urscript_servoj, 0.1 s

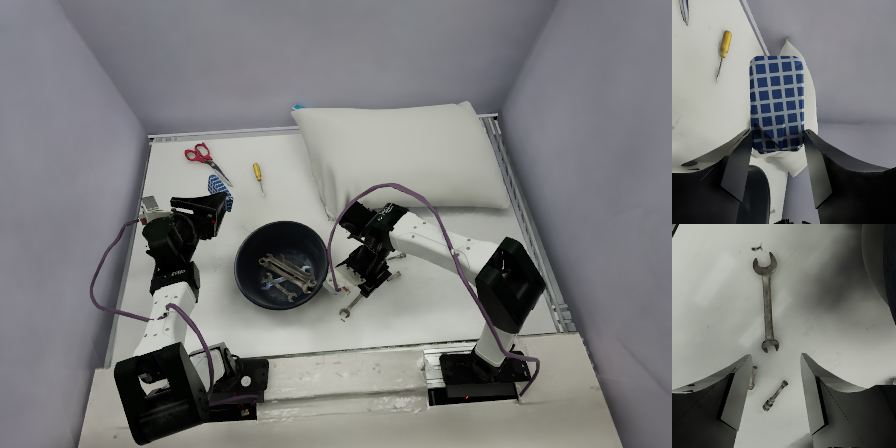R joints 46 104 78 -62 -24 -88, 207 -31 79, -27 30 -91, 71 71 3, 49. L joints 16 65 30 21 23 -71, 368 312 193, 96 -13 -23, 19 -25 95, 51. Camera -111 41 969, 47 -1 -88, -3 -100 -1
servoj([0.7997, 1.8066, 1.3672, -1.0826, -0.4205, -1.5421]) # right
rq_move(106) # right
servoj([0.2767, 1.1372, 0.5166, 0.3742, 0.3972, -1.2393]) # left
rq_move(101) # left

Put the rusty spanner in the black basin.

servoj([0.7884, 1.8158, 1.3572, -1.1026, -0.4571, -1.5430]) # right
rq_move(104) # right
rq_move(220) # left
